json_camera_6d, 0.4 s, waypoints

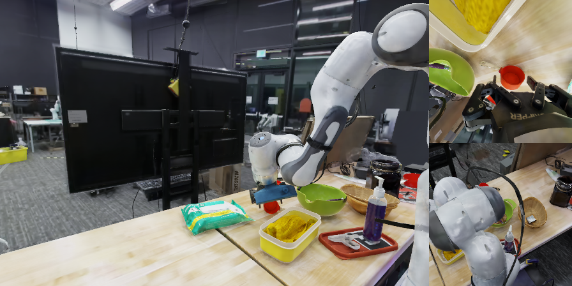R 229 250 876, 26 76 59, -96 24 10, 82. Camera 429, 3 -98 -18
{"arm": {"position": [0.229, 0.250, 0.876], "rotation": [0.066, 0.599, -0.798, -0.965, 0.243, 0.102], "gripper": 0.082}}

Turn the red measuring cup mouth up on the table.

{"arm": {"position": [0.229, 0.251, 0.877], "rotation": [0.072, 0.597, -0.799, -0.964, 0.246, 0.097], "gripper": 0.082}}
